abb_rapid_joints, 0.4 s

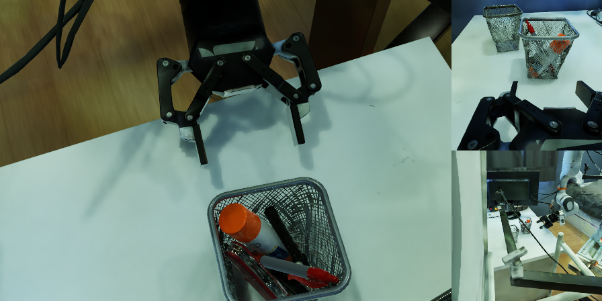R joints -2 35 -5 -145 117 110 2, 444 129 56, 51 77 -40, 83 -55 -1, 88. Camera 648 291 557, -34 -32 -88, -69 73 0
MoveAbsJ [-1.9,35.5,-5.4,-145.1,117.2,109.6,2.1], vmax, fine, tool0;
g_MoveTo 88.2;

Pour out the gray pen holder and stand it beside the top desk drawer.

MoveAbsJ [-2.9,35.8,-4.7,-144.7,118.1,109.0,1.7], vmax, fine, tool0;
